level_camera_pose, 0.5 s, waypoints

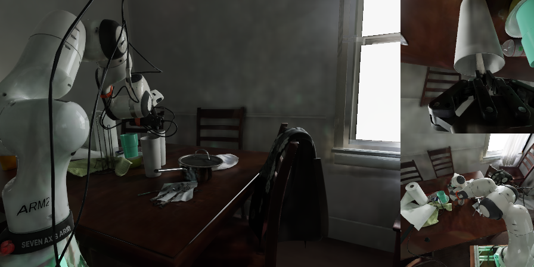R -245 235 1349, 8 73 67, -99 -1 12, 18. Camera 430, -1 20 98, 100 5 0
R439559587508573567401499512018

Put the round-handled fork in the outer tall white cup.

R439559588509573568401499513000
